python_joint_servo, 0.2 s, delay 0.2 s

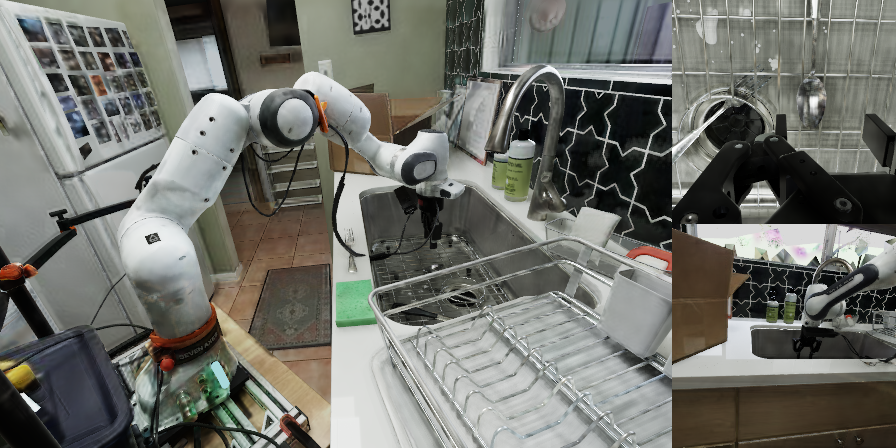R joints -9 43 -4 -87 5 131 28, 699 -149 147, 1 2 -100, 69 72 2, 60. Camera -113 -626 683, 60 67 -44, 70 -70 -11
arm.servo_j([-0.165, 0.742, -0.061, -1.515, 0.086, 2.280, 0.485])
arm.gripper.move(0.060)

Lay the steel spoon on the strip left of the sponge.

arm.servo_j([-0.147, 0.802, -0.074, -1.471, 0.074, 2.292, 0.522])
arm.gripper.move(0.061)
